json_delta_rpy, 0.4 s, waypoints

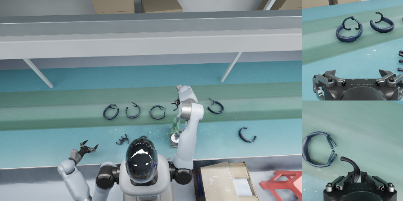R 589 -308 219, 20 3 -98, 33 -94 4, 15. L 302 461 111, 75 -29 -59, -37 -93 -2, 103. Camera -99 -34 1360, 55 -2 -84, -4 -100 0

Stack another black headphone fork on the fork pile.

{"right": {"position": {"x": -42.0, "y": 121.9, "z": -34.2}, "rotation": {"roll": -1.1, "pitch": 0.4, "yaw": 11.6}, "grip": 0.00}}
